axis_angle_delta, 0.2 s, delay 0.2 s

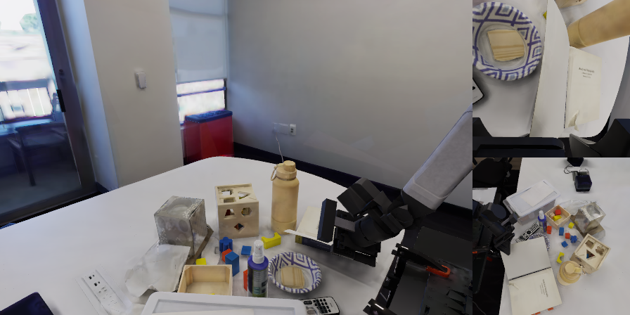R 301 -118 142, 50 -42 -76, 25 -77 59, 57. Camera 174 512 619, 60 -71 -37, -77 -63 -2

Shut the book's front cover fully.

position: 0.1 -0.1 0.2; rotation: -1.00 -0.08 -0.03 0.4; gripper: 5.7
